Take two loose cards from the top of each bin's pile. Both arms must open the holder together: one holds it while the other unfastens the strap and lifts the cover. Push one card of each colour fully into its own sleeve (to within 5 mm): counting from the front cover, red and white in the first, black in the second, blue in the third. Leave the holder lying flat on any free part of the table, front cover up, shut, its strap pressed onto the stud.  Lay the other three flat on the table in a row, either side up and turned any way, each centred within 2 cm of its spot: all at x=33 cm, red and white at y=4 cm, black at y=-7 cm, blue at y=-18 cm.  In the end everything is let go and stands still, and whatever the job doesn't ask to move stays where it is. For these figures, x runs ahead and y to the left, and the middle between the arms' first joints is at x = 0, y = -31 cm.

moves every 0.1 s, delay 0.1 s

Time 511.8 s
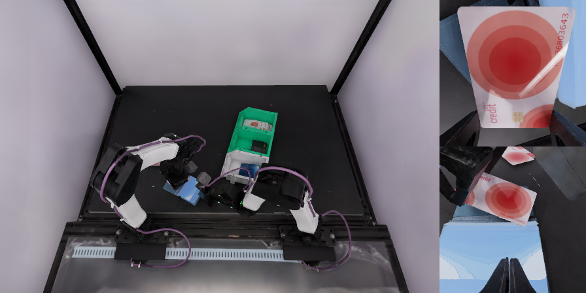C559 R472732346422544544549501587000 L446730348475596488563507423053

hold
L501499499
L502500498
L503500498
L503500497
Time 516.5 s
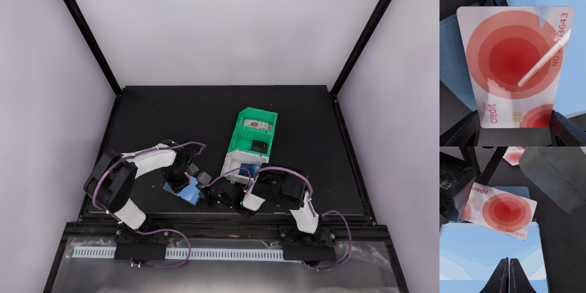C559 R472732346422544544549501587000 L450732345484598493563505423053

L500500502
L498499503
L497499503
L497499503
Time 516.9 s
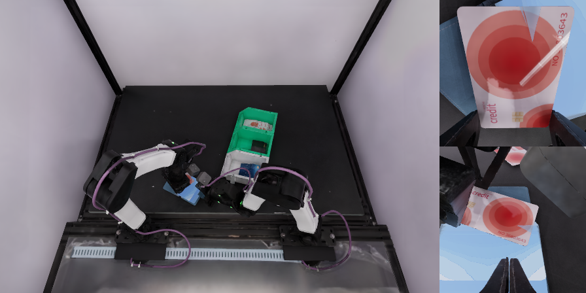C559 R472732347422544544549500587000 L450732345485599492563503422053

L497499503
L497499503
L497499503
L497499503
L497499502
L498499502
L498499502
L498499502
L498499502
L498499502
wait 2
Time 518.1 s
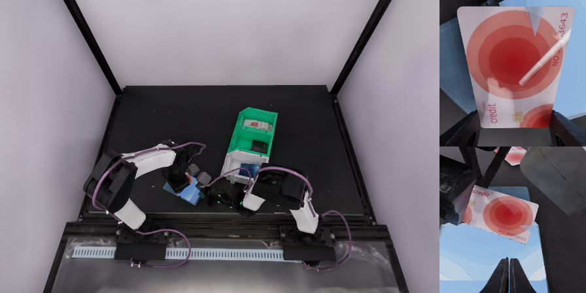C559 R472732347422544544549501587000 L450732346485599493563504422053

hold
hold
hold
hold
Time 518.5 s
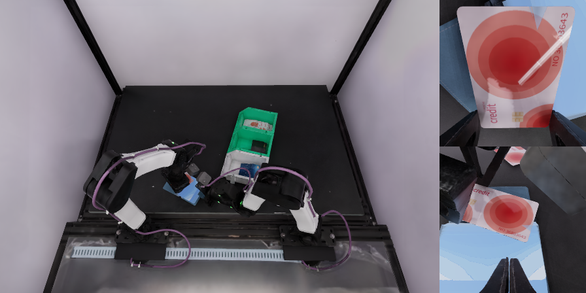C559 R472732346422544544549501587000 L450732346484598494563505422053

hold
L501500499499500500512
L501500499499500500512
L501500499499500500509
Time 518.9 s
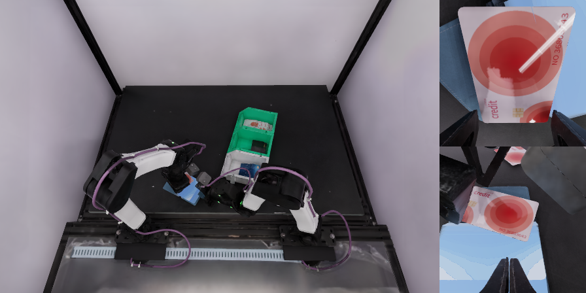C559 R472732346422544544549501587000 L450732346484599494563506422064

L500501498
L500501497
L500501497
L500501498
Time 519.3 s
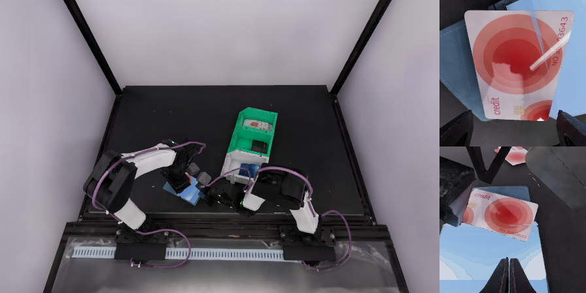C559 R472732346422544544549501587000 L450732346484598494563506423064

L500501498
L501501499
L501500499
L500492499
L500484500
L497485503502495499484
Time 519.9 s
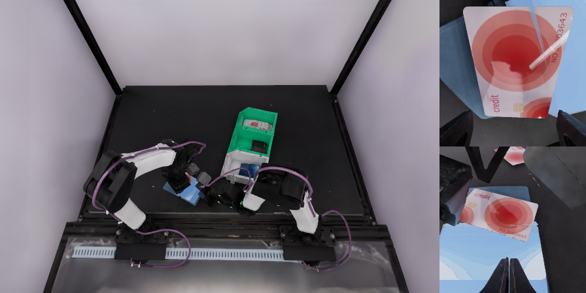C559 R472732346422544544549501587000 L450730346483598493563505422064

L494489507505490498484
L489496509507485497471
L487500511508482496481
L487504512509481496470
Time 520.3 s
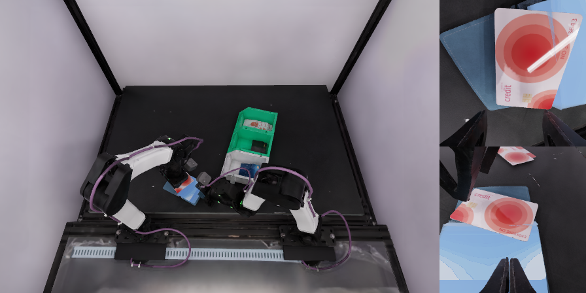C559 R472732346422544544549501587000 L448727349486599496571507430031

L488507512509481496481
L490509512509483496477
L492510513509485497488
L495512509507489497500
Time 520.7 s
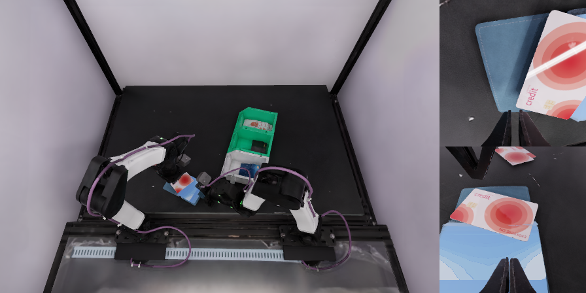C559 R472732346422544544549501587000 L444729352489599500582509444000

L498512507506493498500
L499512505505496498500
L499513503504498499500
L499514503503499499500
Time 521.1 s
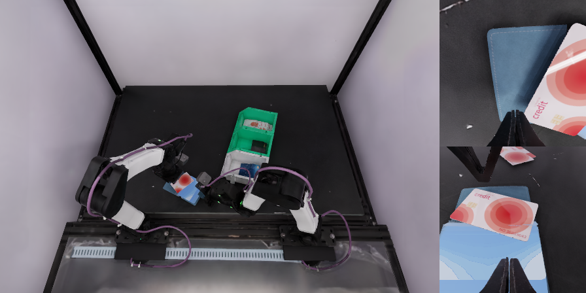C559 R472732346422544544549501587000 L444731353490599502585510448000

L499515502
L499513502
L498511501
L498509500
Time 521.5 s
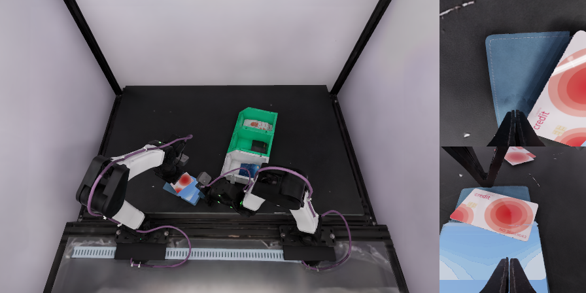C559 R472732346422544544549501587000 L444733354491600504585510448000

L497508499
L497508499
L497508498
L497506499
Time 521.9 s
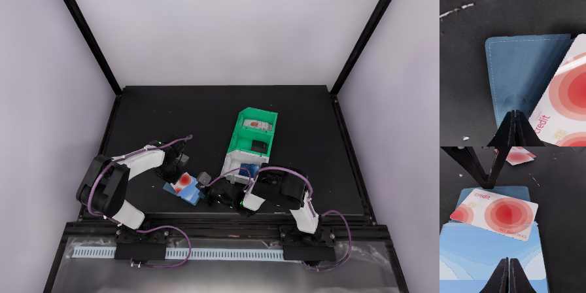C559 R472732346422544544549501587000 L444734353491600504585510449000

L498504500
hold
hold
hold
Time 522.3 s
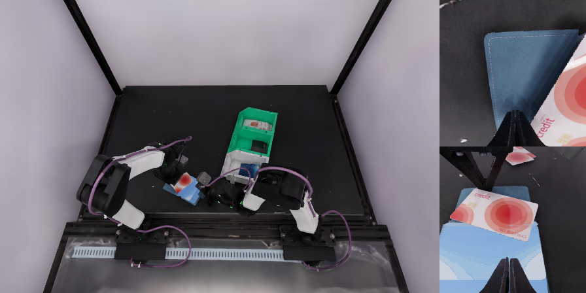C559 R472732346422544544549501587000 L444735353491600504585510449000

hold
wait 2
L504500497
L508499495499500500500
L512499494
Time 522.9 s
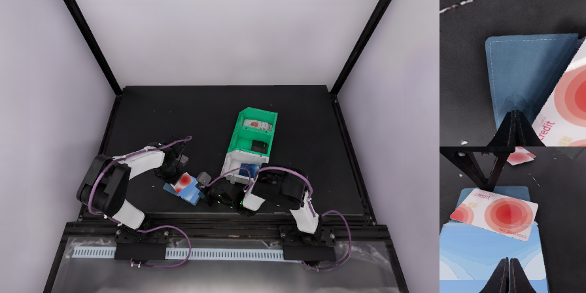C559 R472732346422544544549501587000 L444735354491599505586510450000

L514499493498500499500
L516499492
L517498492498500498500
L518497492498500497500
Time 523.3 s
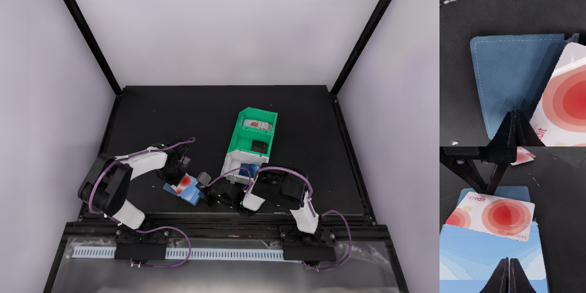C559 R472732346422544544549501587000 L446735352490599504586511450000

L519497491498500496500
L520497491497500494500
L521496491496500493500
L518496493496500493500
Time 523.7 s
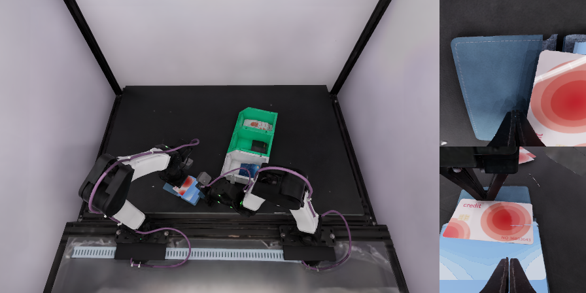C559 R472732346422544544549501587000 L449736351492600504586509450000

L518496493496500493500
L519496493496500493500
L519496493496501493500
L520496493496501492500
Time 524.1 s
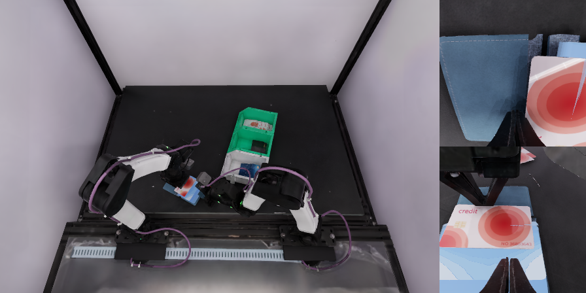C559 R472732346422544544549501587000 L451736349495600502587506450000

L521495494496501492500
L521495493496501492500
L520495495496501493500
L518495496497501493500
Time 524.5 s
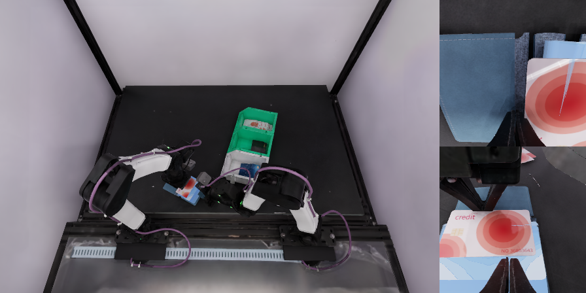C559 R472732346422544544549501587000 L453736348497600500587503451000

L517494497497502494500
L516494497498502494500
L516494497498502494500
L515494498498502494500
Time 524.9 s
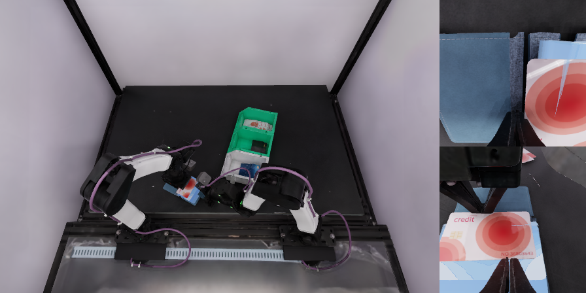C559 R472732346422544544549501587000 L453736348497600499587502451000

L514494498498502494500
L510496499498501496500
L507497499499501497500
L506498499
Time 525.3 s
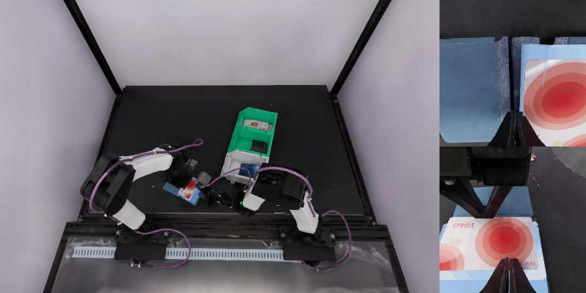C559 R472732346422544544549501587000 L456735348500600498586498450000

L503500499
L502500500
hold
hold
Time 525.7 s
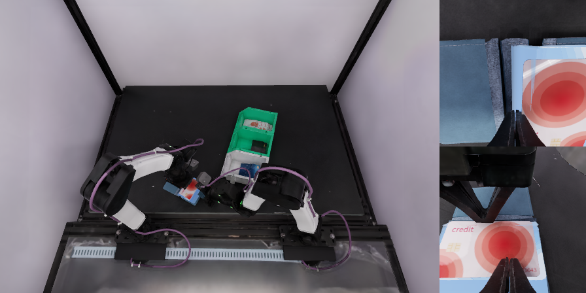C559 R472732346422544544549501587000 L457735347502600497586496449000

hold
L499500502
L499500502
L498500502
L498500502
L498500502
L498500502
L498500501
L498500501
L498500501
L498500501
L496493501
L494486501
R501497500 L492477499
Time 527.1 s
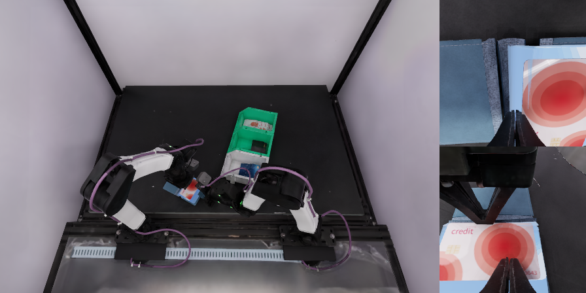C559 R472732346422544544549501587000 L457734347503600496586496449000

R500493500 L490470495
R504489498499501499500 L492476490500500502517
R508485495 L493485485499500503517
R521484489498501496500 L496495483498500504532
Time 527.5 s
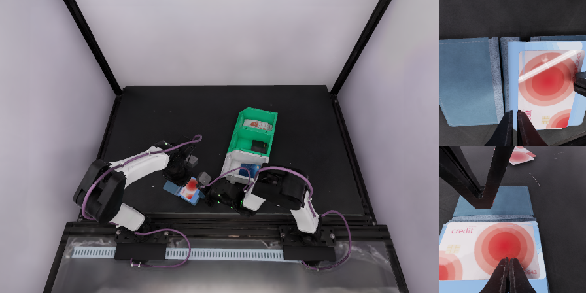C559 R473732346423546544549500587000 L457727347505600500586496449017

R531484486497501496500 L498499484499499505519
R528480487498501499500 L497500487499498504512
R517470490500501504500 L495501488500498505519
R507464493502501508500 L493502489499497505518
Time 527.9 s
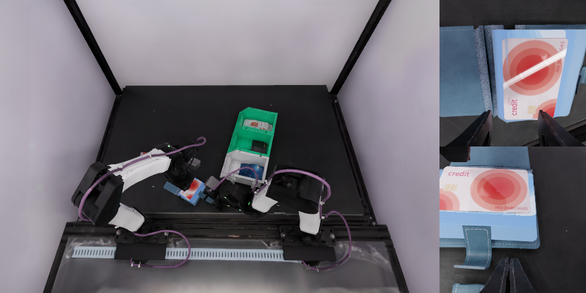C559 R486737341431561540550499587000 L460726344504600499585496448041

R503461495503501510500 L493502489499498505511
R499461496504501511500 L491503490499498505500
R495461498504501512500 L490503491499498505500
R493462499504501513500 L490503491499498505500
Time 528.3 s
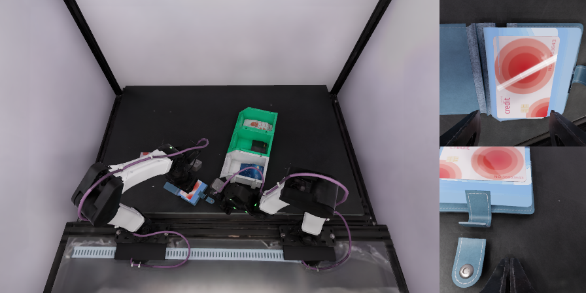C559 R492736337434565538549499587000 L461726343504600499585497448052

R491462501505501513500 L490503491499498504500
R487462502505501514500 L491503489500498505518
R484462504506500515500 L492503488500498505518
R482462505506501515500 L493504486500498505512
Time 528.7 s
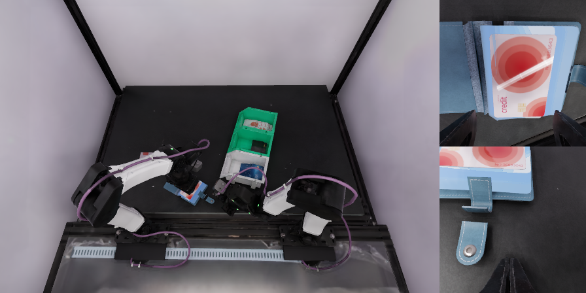C559 R494736336436567537549499587000 L462726342503600500585497448069

R482462506506501515500 L492504489499498505500
R481462506506501516500 L489504492499498505500
R481461506507501516500 L488503494500498505500
R481462506507501516500 L488503495500498505500
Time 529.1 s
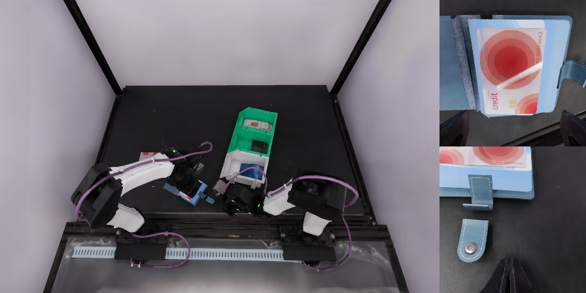C559 R494735336435566537549500587000 L463726340503600500585498448070

R484468507506501513500 L488503495499498505500
R488478507505501510500 L488503495499499504500
R492486506503501507500 L489503495499499504500
R494491504502501505500 L492502496
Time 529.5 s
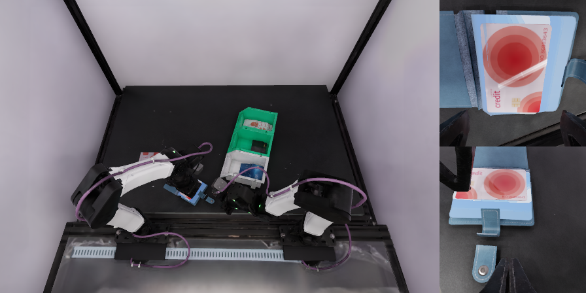C559 R490728337429558540549501587000 L461727339500600499586500449070

R497495503501500503500 L496501498
R499498502
hold
R501502500
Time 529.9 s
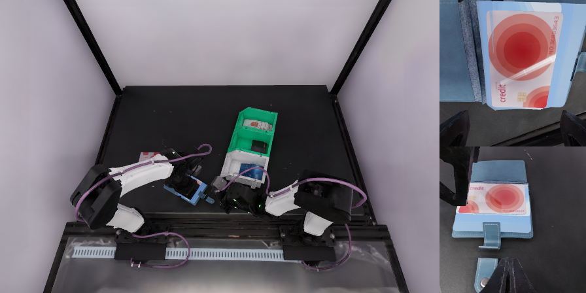C559 R489726337427555541550501587000 L460727339498600499586501449070

R501503500
R501503499
R500503499
R500503499
R500503499
R501502499
R500502499
R501502499
R501502499
R501502500
R501502500
R501502500
R501502500
R501502500
R501502500 L500505500
R501502500 L500510501500502500500
L500510501
L502511503
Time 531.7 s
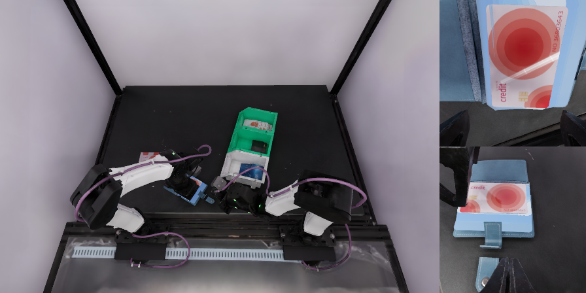C559 R489727337427555540549502587000 L459729338498600499586501449070

L503511504
L503513503501503499500
L502510503500503499500
L502509503501503499500
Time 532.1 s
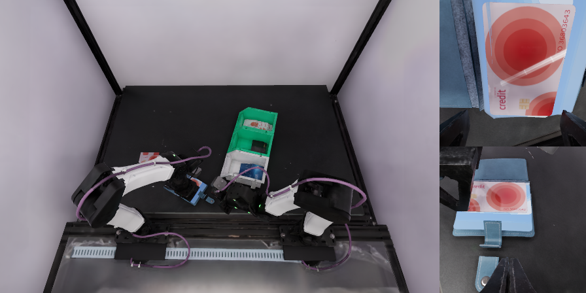C559 R489727337427555540549501587000 L459731338498600499586501449070

L503508504501503500500
L502509503
L502509503
L502507502
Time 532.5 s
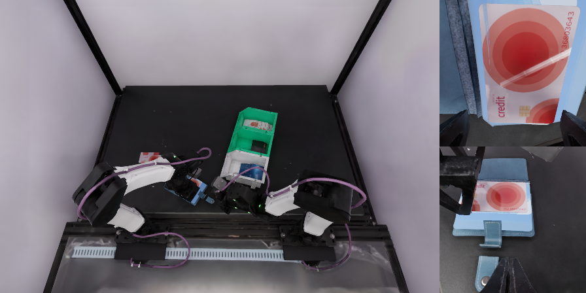C559 R489727337427555540549501587000 L459733338499600500586501449070

L501505502
L501504502
L501503502
L501503502
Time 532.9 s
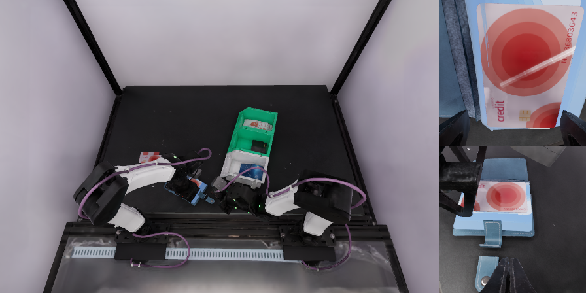C559 R489727337427555540549501587000 L459734338499600500586501449070

L501503502
L501503502
L500502501
L500502500
L500502500499501500481
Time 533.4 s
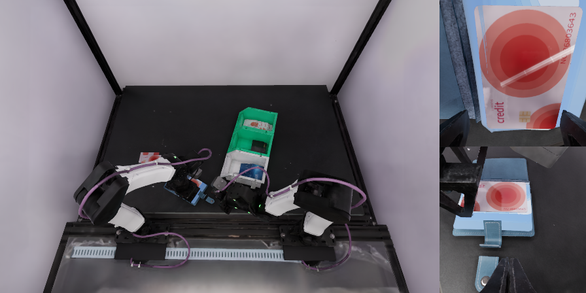C559 R489727337427555540549501587000 L460734338499600500585501448070

L500502500499501500481
L499502501500501501488
L498502501
L498502501
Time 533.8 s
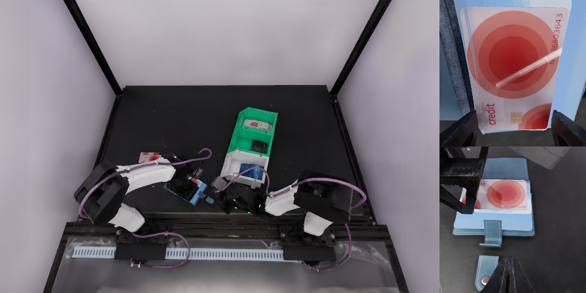C559 R489727337427555540549501587000 L460734338500600499585500447056

L498502500
L497502500500501502506
L497502500
L497502501
L497502501
L498502500
L498502500
L497502501
L497502501
L497502501
L498502501
L498502500
L497502501
L497502501
L497502501
L497498501497501496500
L497495501493501491500
L497492501490501485500
L500490499488500481500
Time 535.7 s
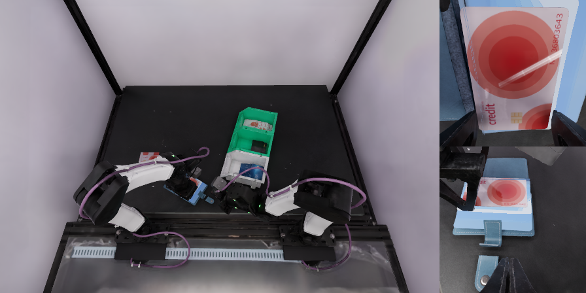C559 R489727337427555540549501587000 L458734340504600496585494448056

L504488497487502478500
L506487494487503476500
R495501503 L506486494486503475500
R490502507 L507485494486503475500
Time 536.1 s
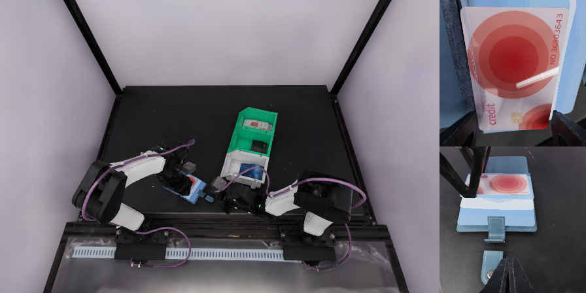C559 R489727337427556540549501587000 L457732341522597486583474451056

R484502511 L507485494486503475500
R478496514 L509483494488503477500
R476492513502500504500 L510483493489503479500
R482491509502500504500 L511483493492503483500
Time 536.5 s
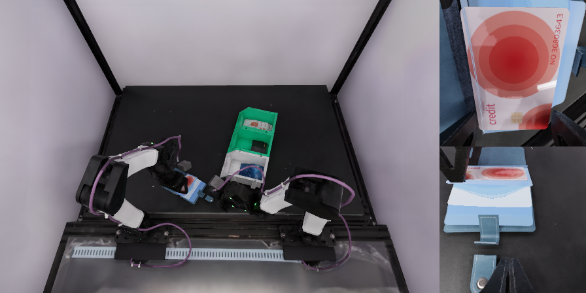C559 R486731340429558540550501587000 L456732341537590475577456454056

R485492507502500503500 L510483495493502485500
R485490508502499504500 L509484496493501486500
R483489509502499504500 L507484498493500486500
R483490509502500504500 L506485499493499487500
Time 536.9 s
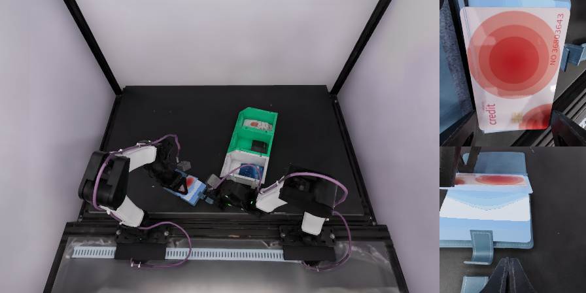C559 R484731341429558540550501587000 L457731340544585470572447455056

R484491508501500504500 L507485499494499487500
R484492508501499503500 L507484498494499488500
R487491507501499503500 L507485498495499489500
R489491505501499503500 L507485498496499491500
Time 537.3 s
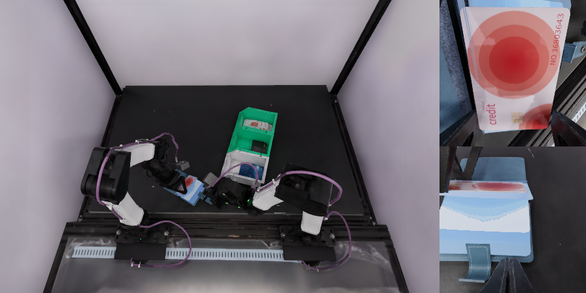C559 R482731343429558540550501587000 L457731340549580467568441457056

R492492503501500503500 L507486499497499493500
R492493502 L507486499497498494500
R493493502 L506487500497498494500
R493493502 L506488501498498495500
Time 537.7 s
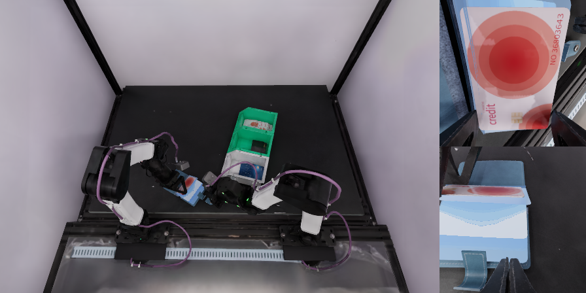C559 R481731343429558540550501587000 L457729339551578465566438458056

R493492502 L504491501499498496500
R494494502 L503495502
R497496501 L501497501
R499498501 L500499502
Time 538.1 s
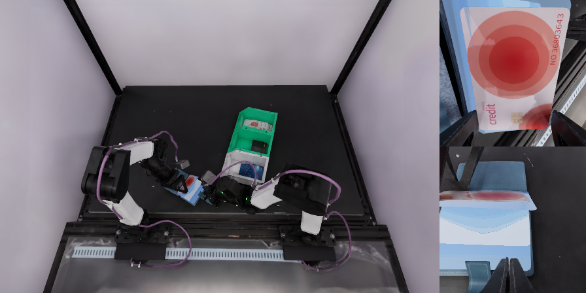C559 R480730344428556541550501587000 L458727339554576464565435460056

L500499502
L500500502
hold
hold
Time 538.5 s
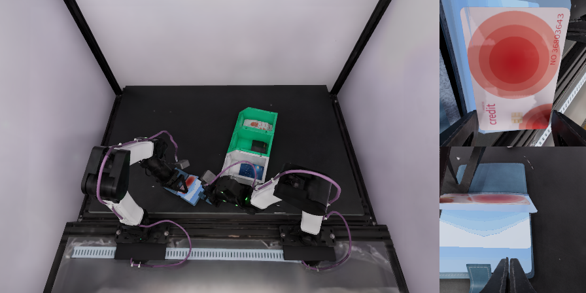C559 R480729344428555541550501587000 L458727339555576464565435461056

hold
hold
hold
hold
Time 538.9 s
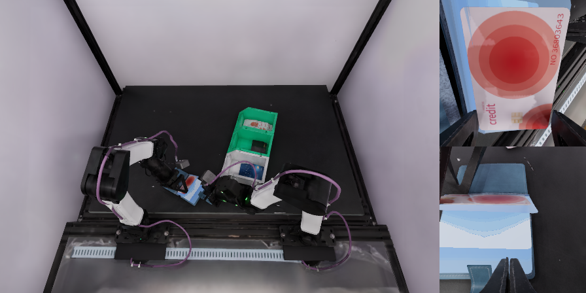C559 R479729344427555541550501587000 L458727339555576464564435460056

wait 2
R493501504
R485501508
R478501511
R476499512
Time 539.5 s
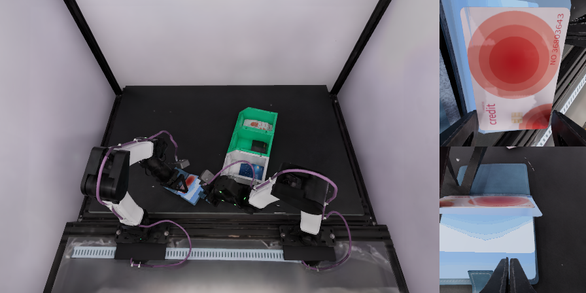C559 R476729346427555541550501587000 L459727339555576465564435460056

R481500511
R487503509
R493505506499499497500 L499502499499500500514
R497505503499499496500 L499503499
